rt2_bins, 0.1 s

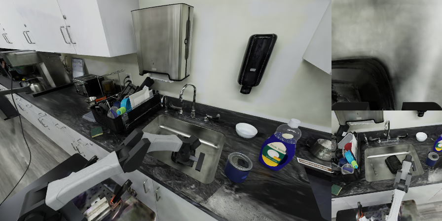R 544 -198 46, 34 1 -94, -94 -5 -34, 10. Camera 73 -404 721, 72 46 -52, 52 -85 -3

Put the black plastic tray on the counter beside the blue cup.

0 126 129 131 127 121 128 145
